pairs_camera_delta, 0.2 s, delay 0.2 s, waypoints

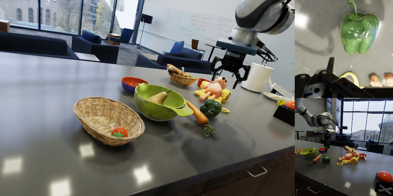R 319 -55 739, -22 90 38, -75 -41 52, 87. Camera 314, 23 -89 -39

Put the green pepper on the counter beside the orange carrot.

position x=-1 y=+0 z=+2 rotation rx=+0.0 ry=-0.2 rz=+0.3 grip=+1
